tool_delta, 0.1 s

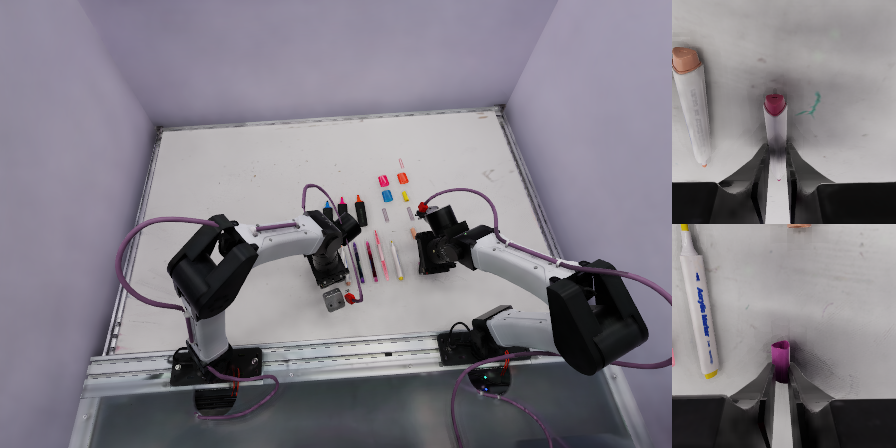R 207 872 351, -21 92 32, 97 15 20, 11. L -51 876 371, 1 100 1, -93 2 -37, 12. Camera 889, -2 87 48, 100 2 0

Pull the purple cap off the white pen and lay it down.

R501501492499498499518 L501504492497501499518
